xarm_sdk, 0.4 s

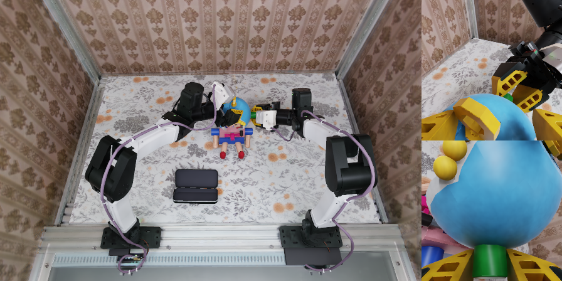R 407 -133 155, 36 86 -37, 71 0 71, 24. L 393 -59 231, 40 -87 -29, -91 -41 1, 60. Camera -154 6 958, 49 2 -87, 0 -100 -3
right.set_servo_cartesian([406.6, -132.7, 154.6, 117.6, -37.2, 139.6])
right.set_gripper_position(217)
left.set_servo_cartesian([392.8, -59.4, 231.5, 178.2, -73.3, -63.8])
left.set_gripper_position(545)

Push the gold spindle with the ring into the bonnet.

right.set_servo_cartesian([406.5, -132.6, 154.8, 117.6, -37.2, 139.6])
right.set_gripper_position(0)
left.set_servo_cartesian([406.0, -54.6, 245.8, 178.9, -75.8, -38.2])
left.set_gripper_position(550)
